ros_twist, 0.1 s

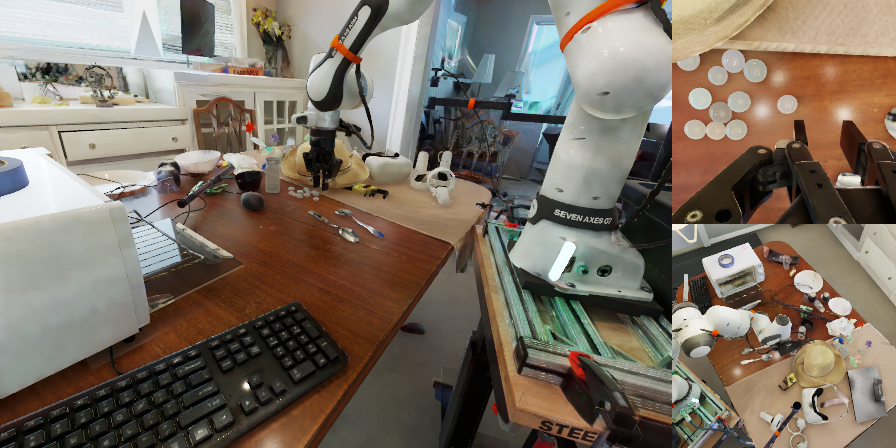R 553 -221 57, -1 1 -100, -92 39 2, 31. Camera 248 651 356, 25 -87 -42, -95 -31 8

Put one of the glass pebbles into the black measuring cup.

twist: {linear: {x: -0.003, y: 0.003, z: 0.006}, angular: {x: 0.00, y: 0.00, z: 0.00}}
gripper: {position: 0.031}
